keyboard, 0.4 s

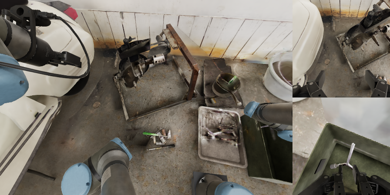R 735 797 251, 30 95 6, 20 0 -98, 26. L -305 323 335, 4 87 49, 99 2 -11, 88. Camera 939, -5 87 50, 100 5 0

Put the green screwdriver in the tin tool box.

R> r22 w1 x1
